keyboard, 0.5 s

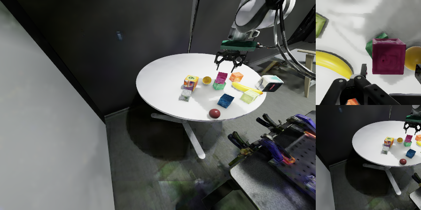R 389 325 586, 0 100 -1, -85 1 53, 76. Camera 455, -6 71 70, 100 8 0

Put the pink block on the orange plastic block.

> a1 f23 s1
